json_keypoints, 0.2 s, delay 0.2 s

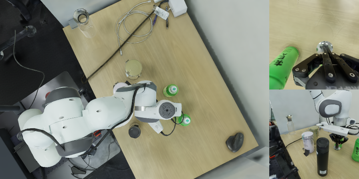R 507 -212 92, 2 0 -100, -11 99 0, 5. Camera 399 -127 1361, 4 6 -100, 81 -58 0
{"arm": {"points": [504.9, -212.2, 212.4, 508.7, -224.4, 92.4, 506.0, -199.5, 92.4]}}

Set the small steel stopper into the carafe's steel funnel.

{"arm": {"points": [488.0, -140.4, 299.6, 488.9, -150.5, 179.6, 486.8, -130.2, 179.6]}}
